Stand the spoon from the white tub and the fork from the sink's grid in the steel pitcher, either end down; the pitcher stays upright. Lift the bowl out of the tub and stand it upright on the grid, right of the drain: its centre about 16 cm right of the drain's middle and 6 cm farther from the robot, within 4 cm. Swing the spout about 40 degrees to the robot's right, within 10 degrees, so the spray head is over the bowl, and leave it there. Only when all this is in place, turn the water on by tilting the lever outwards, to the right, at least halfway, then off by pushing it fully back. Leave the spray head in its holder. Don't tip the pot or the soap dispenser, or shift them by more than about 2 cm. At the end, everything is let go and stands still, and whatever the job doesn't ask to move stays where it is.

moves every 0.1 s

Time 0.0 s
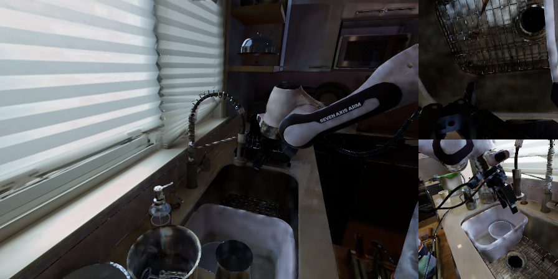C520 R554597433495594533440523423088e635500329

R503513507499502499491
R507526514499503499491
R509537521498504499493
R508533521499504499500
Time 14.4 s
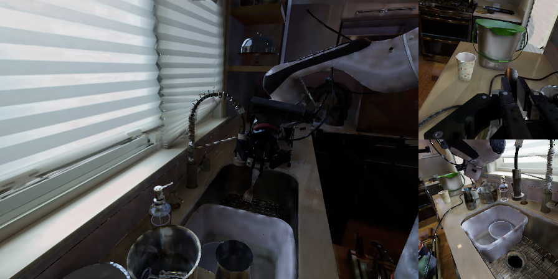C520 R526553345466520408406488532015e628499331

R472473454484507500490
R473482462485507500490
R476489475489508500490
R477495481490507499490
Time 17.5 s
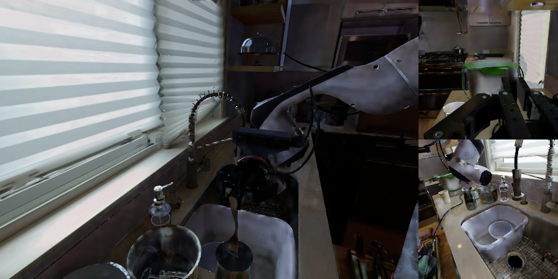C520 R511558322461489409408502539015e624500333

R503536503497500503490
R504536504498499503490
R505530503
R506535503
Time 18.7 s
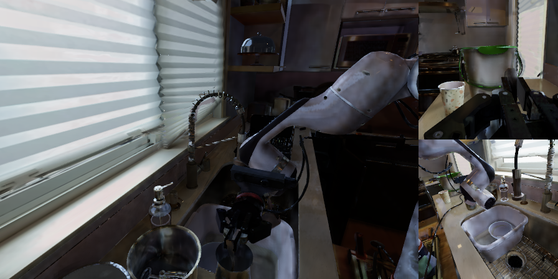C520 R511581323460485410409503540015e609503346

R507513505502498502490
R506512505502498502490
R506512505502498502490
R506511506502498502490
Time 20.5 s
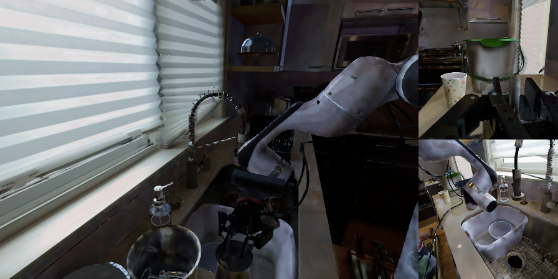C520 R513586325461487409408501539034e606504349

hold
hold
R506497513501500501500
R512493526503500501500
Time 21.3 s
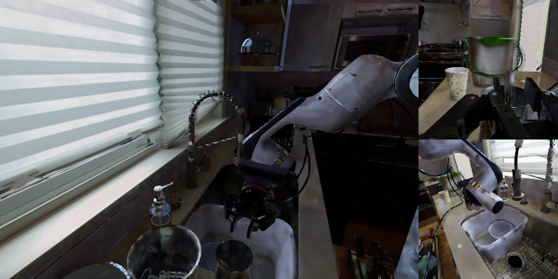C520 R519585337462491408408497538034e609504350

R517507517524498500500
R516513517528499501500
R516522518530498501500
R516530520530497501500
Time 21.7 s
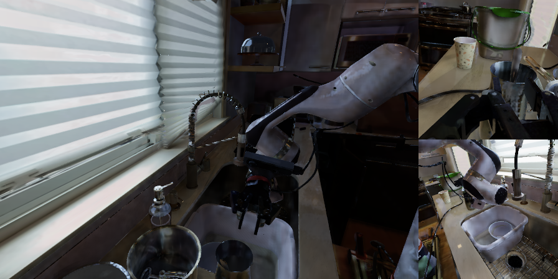C520 R525590343466514407406488532034e614502346

R516536521528497501500
R514539523526496501500
R511533519521497501500
R510533519520497501500
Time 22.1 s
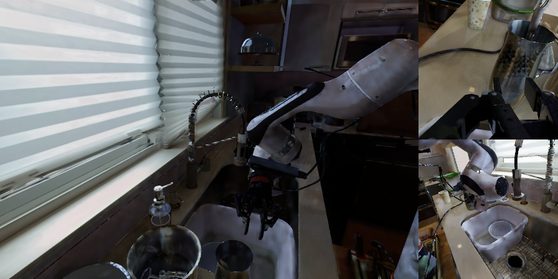C520 R530602349471536411405482524034e616501344

R510535520520497500500
R509533518519497500500
R509535518519496500500
R510539518520496501500
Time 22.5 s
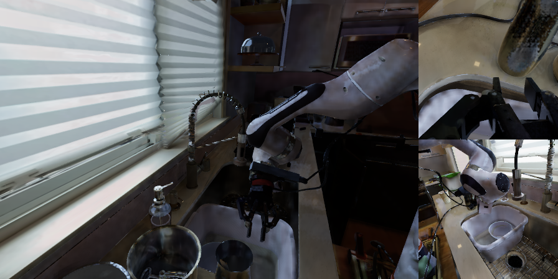C520 R533612356475552418403479516034e616501344

R509538516519495501500
R508540516519495500500
R507542518520494500500
R505537516518495500500
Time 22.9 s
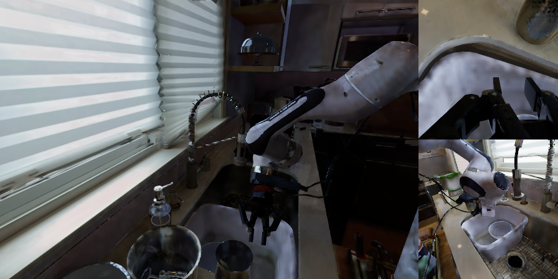C520 R537623363480566428403478507034e615502345

R504538517519494500500
R503539520521493500500
R502533516518494501500
R499533518520494501500
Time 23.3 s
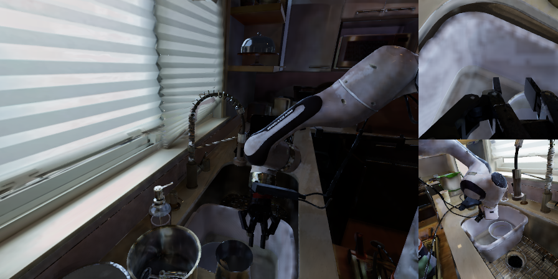C520 R539634369485578440402479497034e613502346

R498535522522493501500
R498527517518494501500
R495526518519493501500
R492528523521492501500
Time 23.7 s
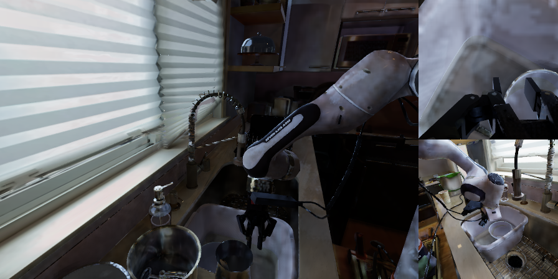C520 R539643376489588455403481486034e610503347

R488529529524491501500
R485529530526491501500
R482528530526491502500
R481526527524492502500
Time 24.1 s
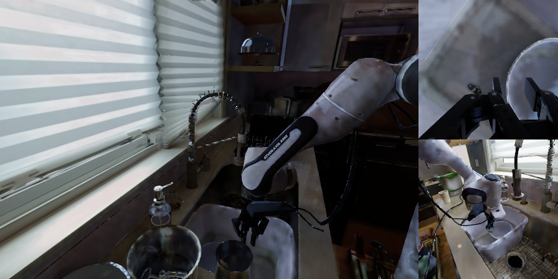C520 R536651387493597477405487471034e606505349

R484519518518494502500
R486519511513497502500
R488518507509499502500
R490517505507500502500
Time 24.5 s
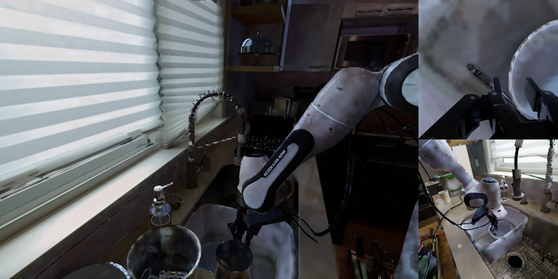C520 R533658392494599489407491464034e601507352

R491515503506500501500
R491512503506500501500
R490509503505500502500
R490507503505501502500
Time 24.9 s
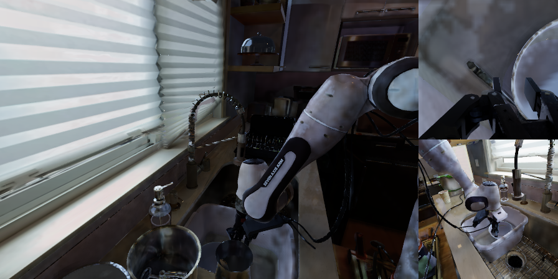C520 R532662393495600493408492462034e597509355

R490506503504501502500
R491506503504501502500
R491505503504501502500
R492503502503501502500
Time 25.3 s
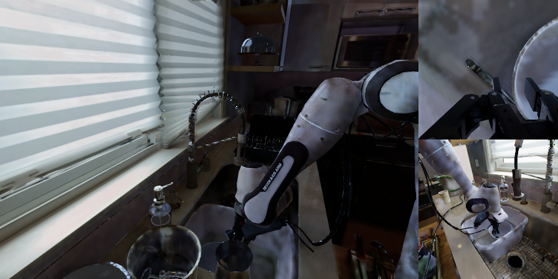C520 R532665393495600495408493461034e595510356

R493500501503501502500
R493498501502502502500
R493497500502502502500
R493497500502502502500
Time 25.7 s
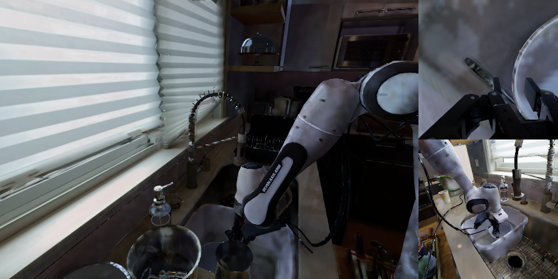C520 R531665394494600496408493462034e595511356

R495497499
R497498499
hold
hold
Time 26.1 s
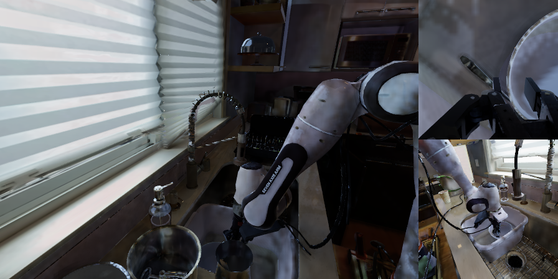C520 R529665394493600497408492463034e594511355

hold
hold
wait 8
R498508498
R497516497
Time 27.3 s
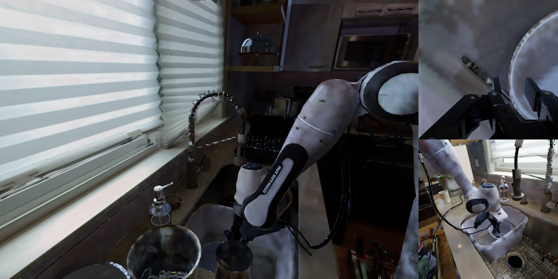C520 R530665394493600497408492463034e594511356

R496520496
R495524496
R494524496
R493522497
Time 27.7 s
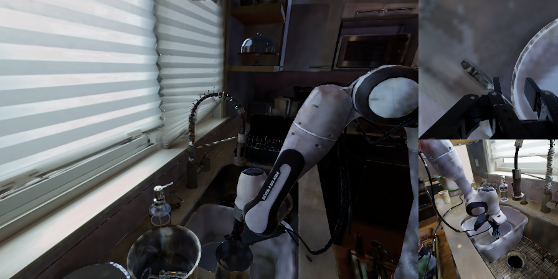C520 R530669393493600498408493462034e591513357

R492520497
R491518498
R490516498
R490516498
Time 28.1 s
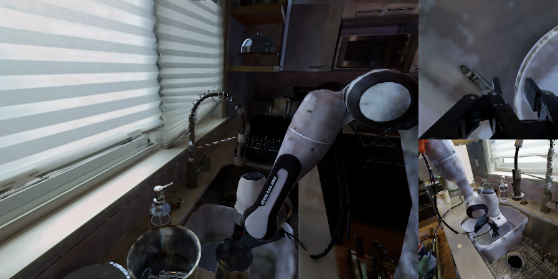C520 R530673392493600498408493462034e589515359

R489516498
R490514499
R491511499499501500466
R491509499499501500466
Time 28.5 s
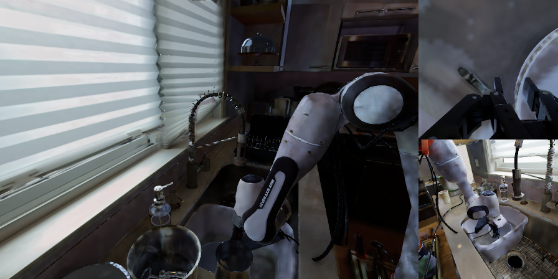C520 R530675392493600498408493462026e587516360

R492507499499501500469
R492507499499500500478
R495507500499500500487
R497509498499500499488
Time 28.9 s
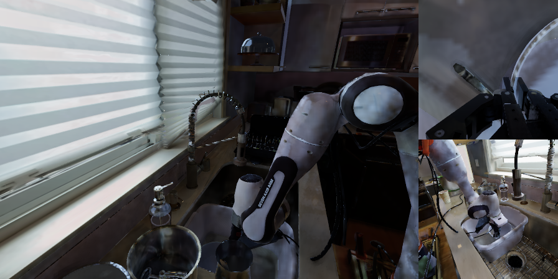C520 R528674393492600499408492462011e587516359

R499509497499500499489
R499509497499500499489
R499509497
R499509497
R499509497
R499509497
R499509497
R499509497
R499509497
R499509497
R499509497
R499509497
R499509497
R499509497
R499494497
R500479497
R508461500498503501490
R517444502498505504490
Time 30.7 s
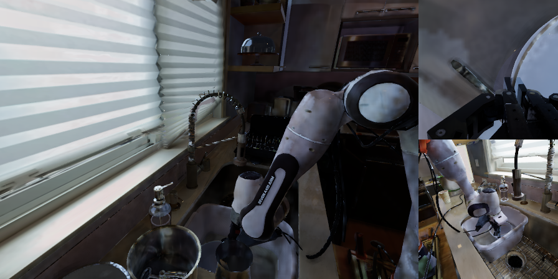C520 R527670393491600499407491464007e590514357

R531431505497509507491
R545424507497510509495
R538440505498506507495
R538436505499506508495
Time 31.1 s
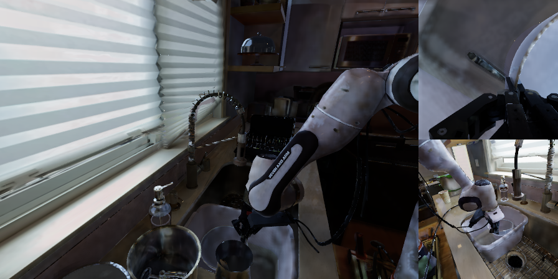C520 R536654396484599498405483475005e605505349

R538432504499507509495
R540426509500510511495
R543420515500512512495
R534438511501508509495
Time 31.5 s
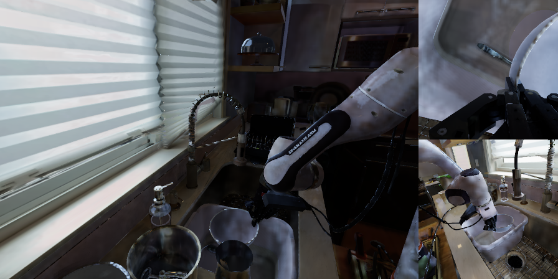C520 R545638401475597499404475486005e621500337

R533442519501511508495
R532445528502514507495
R528455538502516504495
R523464545503517501495
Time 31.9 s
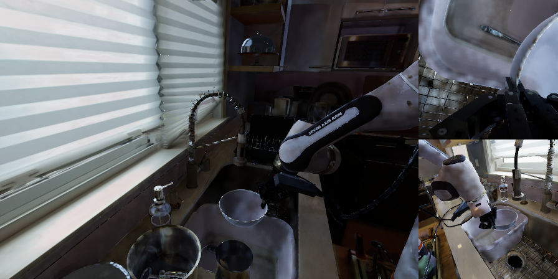C520 R554625409470595505405470499005e631500327

R518473546503516499495
R510481536501512498495
R505488539501511497495
R502495544501511495495
